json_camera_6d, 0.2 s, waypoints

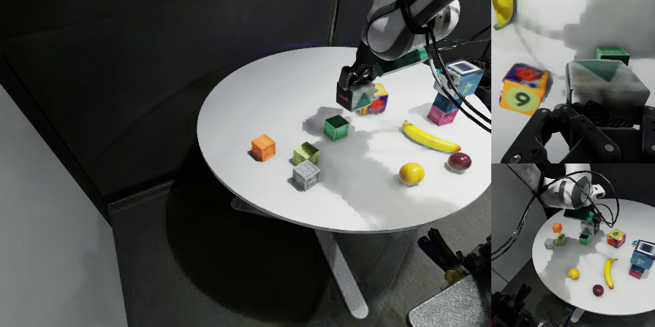R 324 -217 868, 0 53 85, -92 34 -21, 68. Camera 657, -9 -69 -72
{"arm": {"position": [0.324, -0.217, 0.868], "rotation": [0.397, 0.780, -0.483, -0.918, 0.338, -0.209], "gripper": 0.068}}

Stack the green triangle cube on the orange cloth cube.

{"arm": {"position": [0.348, -0.236, 0.883], "rotation": [0.373, 0.779, -0.504, -0.928, 0.317, -0.196], "gripper": 0.028}}
